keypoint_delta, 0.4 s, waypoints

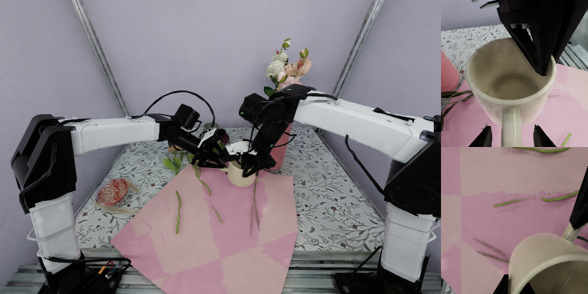R 71 381 330, -38 92 -13, -27 2 96, 11. L -1 387 387, 86 45 -25, -28 0 -96, 38. Camera 579, -1 64 77, 100 1 0

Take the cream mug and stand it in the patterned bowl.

R499501500498499510504499488 L500509500498506500497508509
